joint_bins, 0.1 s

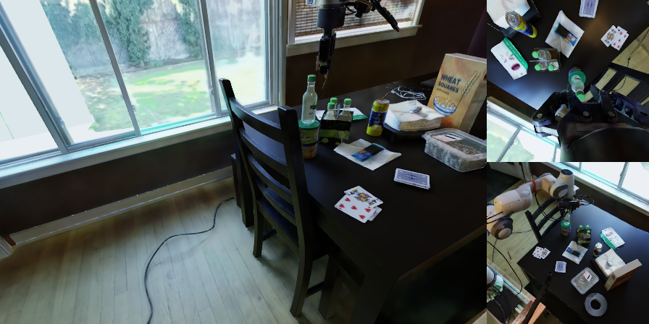R joints -15 32 2 -72 -2 105 -52, 701 -170 314, 1 -1 -100, -63 78 -1, 51. Camera 103 396 492, 77 -33 -55, -44 -90 -7

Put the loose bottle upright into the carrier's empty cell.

129 130 128 131 128 127 129 148
